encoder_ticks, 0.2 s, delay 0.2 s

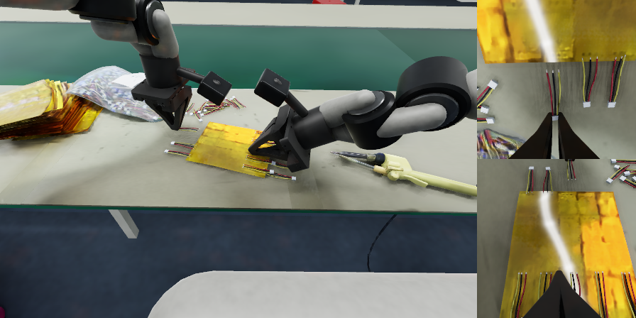R joints -84 65 -87 -134 67 18 -14, 366 27 14, 21 76 -62, 97 -26 0, 0. L joints -108 59 -95 -109 19 19 -72, 424 179 26, 0 0 -100, -96 29 0, 5. Torso joints 320. Base. Camera 62 59 302, 70 0 -72, 1 -100 1
1091,2788,1061,528,2811,2253,1891,0,817,2720,971,813,2265,2263,1230,5,320,0,0,2048

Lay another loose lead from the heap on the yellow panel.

1091,2788,1061,528,2811,2253,1891,0,806,2701,949,791,2224,2266,1238,0,320,0,0,2048
